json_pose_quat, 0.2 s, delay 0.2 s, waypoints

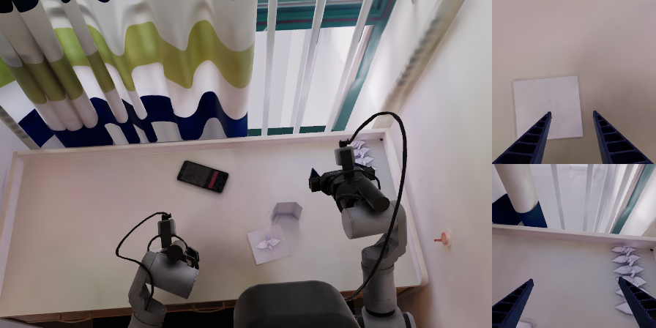R 535 -227 192, 80 11 -59, 13 -99 1, 103. L 356 212 55, 43 5 -90, 11 -99 0, 54. Camera 41 34 1228, 45 -2 -89, -7 -100 -1
{"right": {"position": [0.535, -0.227, 0.192], "rotation": [0.028, -0.888, -0.061, -0.455], "gripper": 0.103}, "left": {"position": [0.356, 0.212, 0.055], "rotation": [0.013, -0.974, -0.054, -0.220], "gripper": 0.054}}

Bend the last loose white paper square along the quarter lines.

{"left": {"position": [0.353, 0.222, 0.051], "rotation": [0.023, -0.978, -0.076, -0.195]}}
